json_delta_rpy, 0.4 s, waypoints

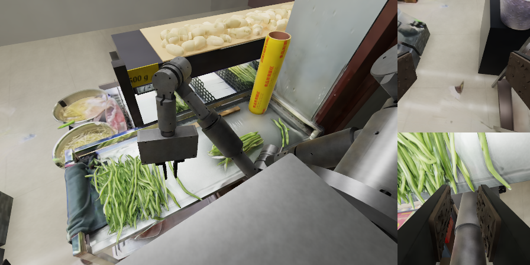R 365 -111 146, -10 13 -99, -32 -94 -9, 21. L 438 455 -15, 79 3 -61, 2 -100 -2, 78. Base. Head -32 49. Camera 74 -32 661, 56 -35 -75, -53 -85 0

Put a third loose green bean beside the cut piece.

{"right": {"position": {"x": -11.6, "y": 25.5, "z": 4.2}, "rotation": {"roll": -1.0, "pitch": -1.0, "yaw": 3.4}}, "left": {"rotation": {"roll": -0.1, "pitch": 0.0, "yaw": -0.1}}}
